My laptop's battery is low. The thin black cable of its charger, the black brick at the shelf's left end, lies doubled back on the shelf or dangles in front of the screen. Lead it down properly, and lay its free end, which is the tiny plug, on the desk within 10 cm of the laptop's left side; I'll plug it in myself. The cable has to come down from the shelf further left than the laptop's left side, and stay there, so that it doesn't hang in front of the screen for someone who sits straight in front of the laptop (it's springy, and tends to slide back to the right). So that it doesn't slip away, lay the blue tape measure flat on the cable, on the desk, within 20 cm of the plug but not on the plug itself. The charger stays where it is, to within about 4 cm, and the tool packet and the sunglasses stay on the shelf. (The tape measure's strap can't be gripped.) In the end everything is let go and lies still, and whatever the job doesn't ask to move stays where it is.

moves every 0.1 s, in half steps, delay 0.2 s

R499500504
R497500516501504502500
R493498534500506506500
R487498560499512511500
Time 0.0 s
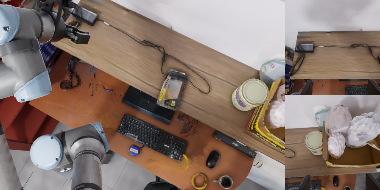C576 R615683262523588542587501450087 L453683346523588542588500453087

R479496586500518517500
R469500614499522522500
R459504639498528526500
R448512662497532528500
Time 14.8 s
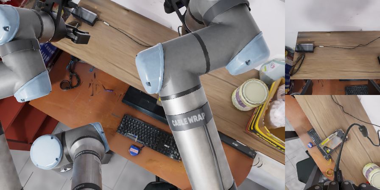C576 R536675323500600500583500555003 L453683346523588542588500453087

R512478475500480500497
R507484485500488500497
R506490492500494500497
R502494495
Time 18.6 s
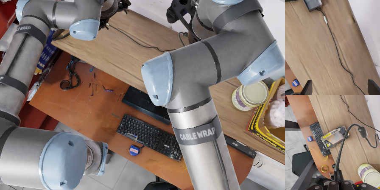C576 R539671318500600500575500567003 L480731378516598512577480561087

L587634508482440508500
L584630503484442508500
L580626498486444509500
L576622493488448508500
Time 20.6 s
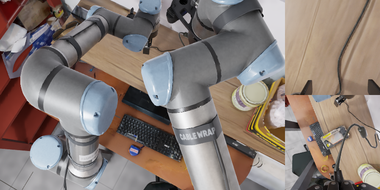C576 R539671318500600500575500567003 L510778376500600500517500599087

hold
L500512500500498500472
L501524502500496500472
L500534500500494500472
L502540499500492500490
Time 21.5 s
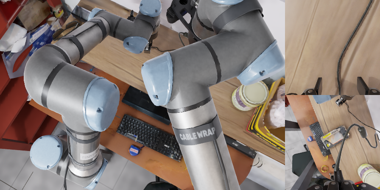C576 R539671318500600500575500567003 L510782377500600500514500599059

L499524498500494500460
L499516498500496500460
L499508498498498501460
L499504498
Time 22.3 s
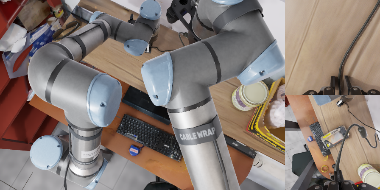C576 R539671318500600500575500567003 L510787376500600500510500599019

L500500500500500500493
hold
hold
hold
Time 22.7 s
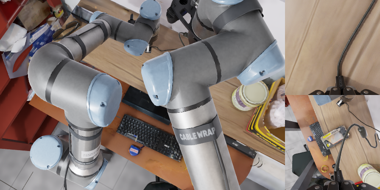C576 R539671318500600500575500567003 L510787376500600500510500599003

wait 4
L500488500
L500476500
L500464500
L501452502
L501448502
L501458502
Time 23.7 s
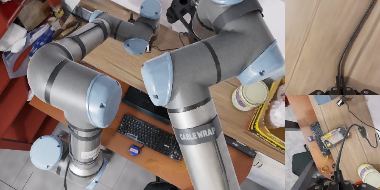C576 R539671318500600500575500567003 L510785376500600499510501599003

L501470502
L501482502
L501490502
L500494500
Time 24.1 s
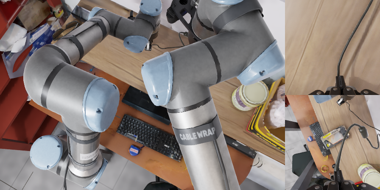C576 R539671318500600500575500567003 L510781376500600499510501599003

hold
hold
hold
hold
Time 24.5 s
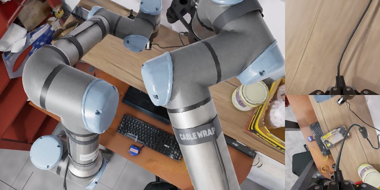C576 R539671318500600500575500567003 L510779377500600500510500599003

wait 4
L498502501
L494502502500502500497
L486502503499506498497
L477504501499510496497
L467504503498514494497
L456502502497518492497
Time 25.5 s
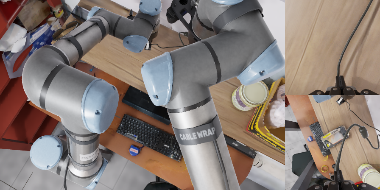C576 R539671318500600500575500567003 L509780377500600500511500599003

L446502504497522491497
L437502502499526490497
L429502501498528488497
L422504499499532485497
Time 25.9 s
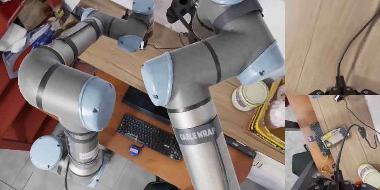C576 R539671318500600500575500567003 L505781377503600498518501598003

L416504497499534484497
L412504496500538483497
L409504493502540480497
L406504490505542479497
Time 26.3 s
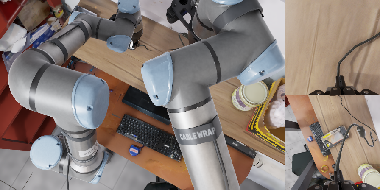C576 R539671318500600500575500567003 L495782377508600497531501595003

L402504487507544478497
L401504483511546477497
L402504479513548476497
L403504476517550475497
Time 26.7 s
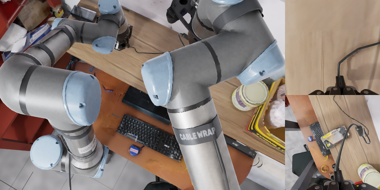C576 R539671318500600500575500567003 L484782375515599496547496588003

L404502474519550476497
L407502471521550476497
L411500467526550476497
L414500466528550478497
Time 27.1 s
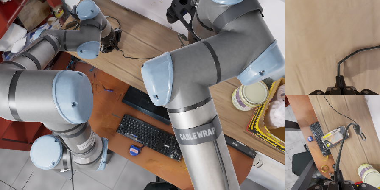C576 R539671318500600500575500567003 L472783373525597497563486577003

L420500464531548479497
L424498463535548479497
L428498463536546481497
L434498461538546483497
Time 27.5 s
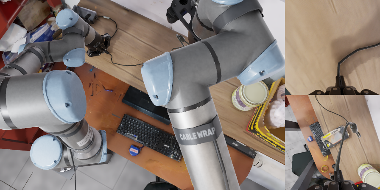C576 R539671318500600500575500567003 L462784369534594502575472560003

L438496462542544486497
L443496464542542488497
L448494465544540491497
L453494468544538493497
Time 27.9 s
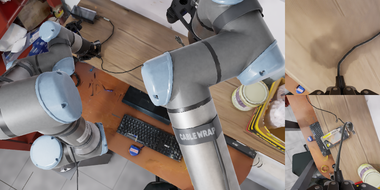C576 R539671318500600500575500567003 L454784364542590509582458539003

L457494468545536495497
L462494471543534496497
L467494473544532498497
L471494476540528499497
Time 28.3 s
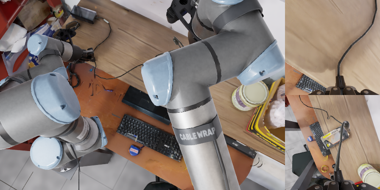C576 R539671318500600500575500567003 L448783360547587517585450518003

L475494477539526502497
L478494480537522502497
L481494483533520503497
L484494484531518504497
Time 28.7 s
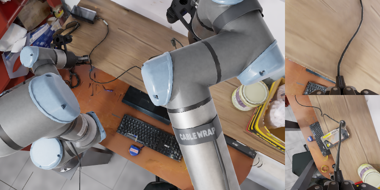C576 R539671318500600500575500567003 L444783356550583526586448498003

L485494488527516504497
L489494491523512505497
L491494492518510504497
L494496496513506502497
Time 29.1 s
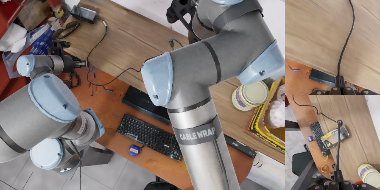C576 R539671318500600500575500567003 L442782354552580532586451485003

L495496498509504501497
hold
hold
hold
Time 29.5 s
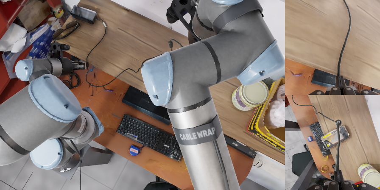C576 R539671318500600500575500567003 L441782354552578535586453479003

hold
hold
hold
R498504501
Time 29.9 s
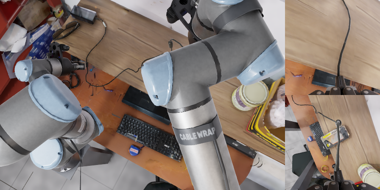C576 R539671318500600500575500567003 L441782354552578536586453479003

R491516503503498501497
R477534506505496502497
R460556507505492502497
R445580506508490506497
R432604504510486505497
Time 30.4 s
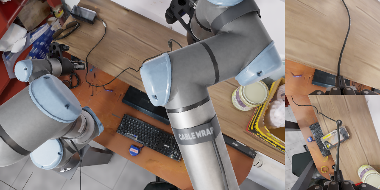C576 R538673318500600500574500567003 L441782354552578536586453479003

R421628498513484506497
R413648488513482508497
R409666474516482509497
R410682459517480511497
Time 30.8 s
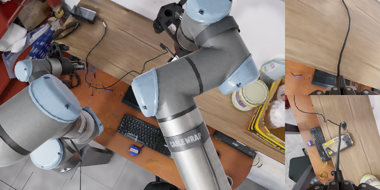C576 R530684319498600504571499571003 L441782354552578536586453479003

R413692443517480511497
R420698426517478511497
R431700411517478511497
R442696399515478514497
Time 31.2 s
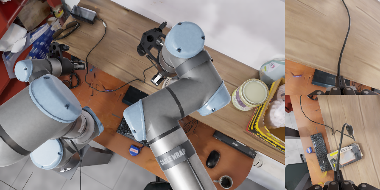C576 R519705316493599510565497576003 L441782354552578536586453479003

R456688390515480514497
R469674386513480513497
R482658388513482513497
R491640393512484511497
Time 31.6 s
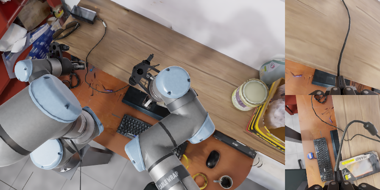C576 R511729305487598516558495581003 L441782354552578536586453479003

R498618403510486509497
R502594419509490508497
R504568439506492504497
R503542461503494503497
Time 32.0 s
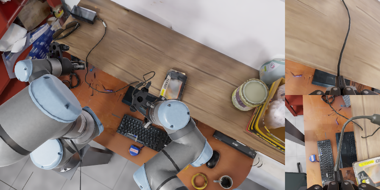C576 R510746292481596520553493585003 L441782354552578536586453479003

R503524478
R502512489
R500506494
R501502496
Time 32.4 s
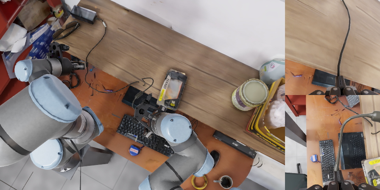C576 R510753286479596521551492586003 L441782354552578536586453479003

hold
hold
hold
hold
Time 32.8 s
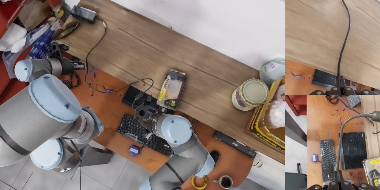C576 R510753286479596521550492586003 L441782354552578536586453479003

R495506504
R485524512
R468550524499498503497
R448586535497498503497
R434624542495496504497
R422660544493494504497
R419692541491492505497
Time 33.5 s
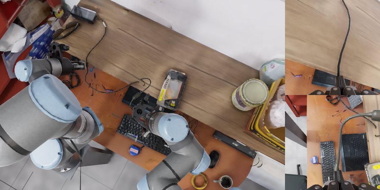C576 R507758288478595520550493587003 L441782354552578536586453479003

R420720532492490507497
R427738516492490507497
R439748502492490507497
R456750483492490507497
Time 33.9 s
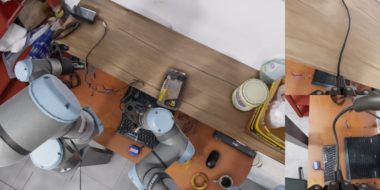C576 R497779293475595517547497588003 L441782354552578536586453479003

R472742467492492507497
R487724456492492507497
R500696449493492504497
R506660451495494504497
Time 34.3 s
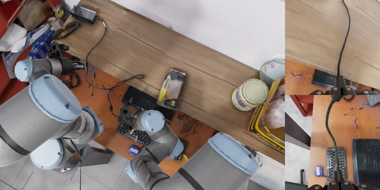C576 R491809292472595513543501590003 L441782354552578536586453479003

R510618461496496501497
R507576472
R505546484
R503524490
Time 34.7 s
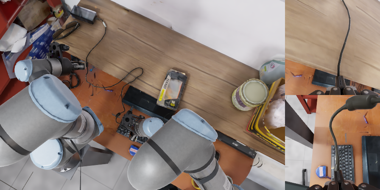C576 R491829287470595510541504591003 L441782354552578536586453479003

R502514495
R501508497
R502504499
hold
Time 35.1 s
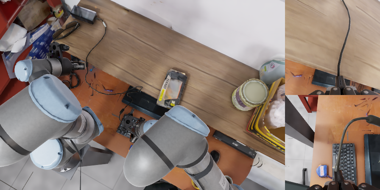C576 R491833286470595509541504591003 L441782354552578536586453479003

hold
hold
hold
R498502505
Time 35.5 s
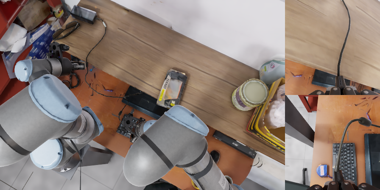C576 R491833285470595509541504591003 L441782354552578536586453479003

R489512517502496499497
R476528536504492499497
R463548557506488498497
R448568581509484495497
R434590603512480492497
R424608623514476491497
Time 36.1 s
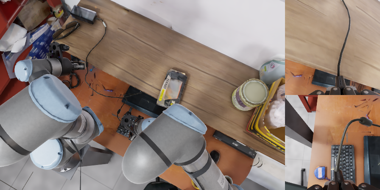C576 R489836289470595509538503592003 L441782354552578536586453479003

R415626639517472488497
R410642649517470488497
R408654656518468485497
R411664660520466485497
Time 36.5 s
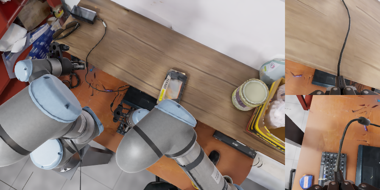C576 R480848303472595512529497596003 L441782354552578536586453479003

R415670658520464485497
R420674654519462483497
R428676647519462483497
R436674638519462481497
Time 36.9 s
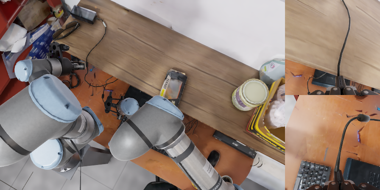C576 R469867322476596516515488598003 L441782354552578536586453479003

R445668629519462481497
R455660615517462481497
R465650601517464481497
R475638587515466482497
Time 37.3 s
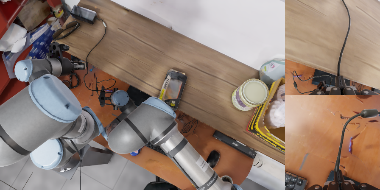C576 R461888339480596520499479598003 L441782354552578536586453479003

R483622574513470483497
R489606561512474485497
R494588549509478489497
R498570537507482489497
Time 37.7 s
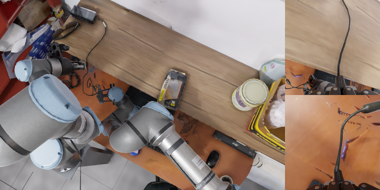C576 R457905350484596524483474595003 L441782354552578536586453479003

R500550525506488492497
R501532516502492495497
R501518508501496497497
R501510504
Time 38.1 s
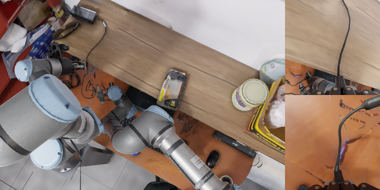C576 R456914355486596526475472592003 L441782354552578536586453479003

R501504502
hold
hold
hold
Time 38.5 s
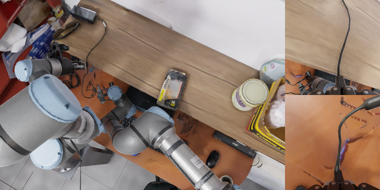C576 R456916356487596526473472592003 L441782354552578536586453479003

hold
R500510500501494497497 L499502498
R500518500503490497497 L499504498
R499526498502486495497 L499506496
R499530498502484495497 L499506496
R499528498502484495497 L499508496
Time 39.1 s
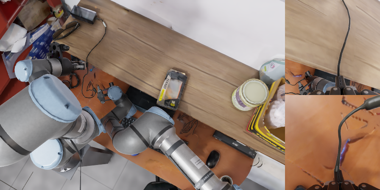C576 R457917356487596526471471591003 L441782353552578536586453479003

R499526498503486497497 L496502495500500500532
R499524498501490497497 L494498496500500500532
R499524498501492497497 L494496496500500500532
R499522498 L494494496500500500532
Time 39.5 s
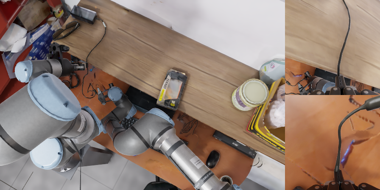C576 R457920356487596526465471589003 L441782353552578536586453479003

R499520498 L494492496500500500519
R500518500 L494492496
R498516501500496500497 L494492496
R498514501 L495492498
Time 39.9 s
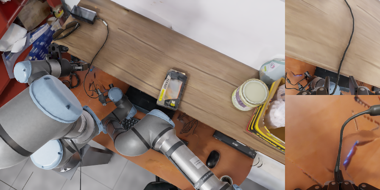C576 R457923356487596526463471588003 L440782352552578536586453479034

R498512501 L495494498
R500512500 L495494498
R500510500 L496494499
R500510500 L496496499
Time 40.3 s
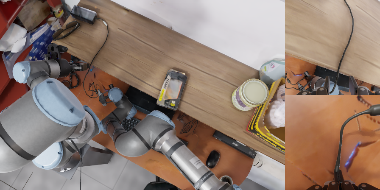C576 R457925356487596526461471588003 L440781352552578536585453479034

R499508498502498499497 L496496499
R499508498 L496496499
R499508498 L496496499
R498508501 L496494499
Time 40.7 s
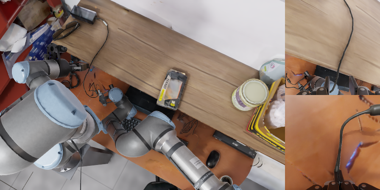C576 R457926356487596526461471587003 L439781352552578536585453479034

R498508501 L496494499
R498508501 L496494499
R498508501499498498497 L496496499
R499508498 L496496499
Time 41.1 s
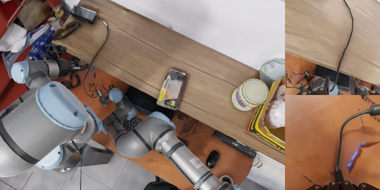C576 R457927356487596526460471587003 L439780352552578536585453479034

R499506498 L496496499
R499504498 L497498499
hold
hold
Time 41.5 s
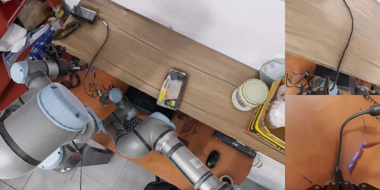C576 R457928356487596526460471587003 L439780351552578536585453479034

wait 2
L486496507499502504500
L448484520499508515500
L393460539498516530500
L333428555495524546500
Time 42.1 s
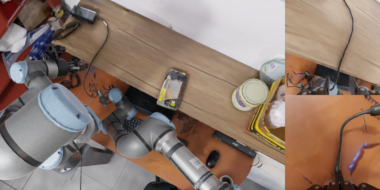C576 R457928356487596526459471587003 L438779351551578536586453479034

L280388563491532560500
L316400550492526551500
L299368544490530556500
L297340530488532557500
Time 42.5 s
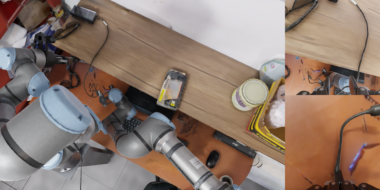C576 R457928356487596526459471587003 L421772357541586530590468472034

L340366519490526546500
L341348510487526547500
L358352500487524542500
L384370495489520536500
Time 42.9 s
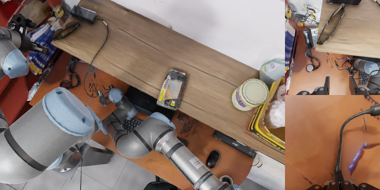C576 R457928356487596526459471587003 L398756362523595523591487461034

L418404494491514524500
L450440496494508515500
L474468498496504508500
L489484499
